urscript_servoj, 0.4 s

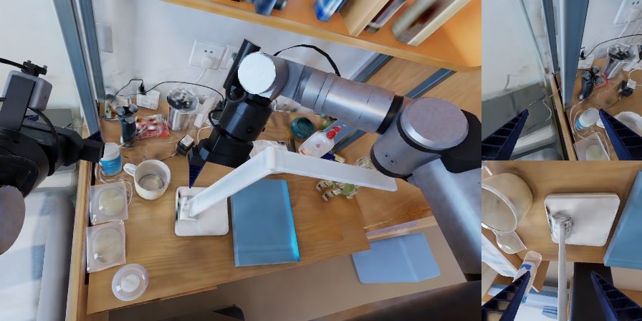R joints -101 -21 98 -50 -138 78 -43, 328 42 153, -39 23 -89, -17 -97 -18, 86. L joints -4 30 24 -126 48 74 101, 441 319 215, 78 -22 -58, -26 -96 0, 103. Camera 142 205 696, 39 -39 -83, -17 -92 36
servoj([-1.7549, -0.3624, 1.7071, -0.8754, -2.4041, 1.3621, -0.7429]) # right
rq_move(42) # right
servoj([-0.0623, 0.5183, 0.4149, -2.1969, 0.8296, 1.2983, 1.7579]) # left
rq_move(0) # left

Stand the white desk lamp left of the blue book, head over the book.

servoj([-1.7587, -0.3580, 1.7071, -0.8404, -2.4025, 1.3772, -0.7594]) # right
rq_move(35) # right
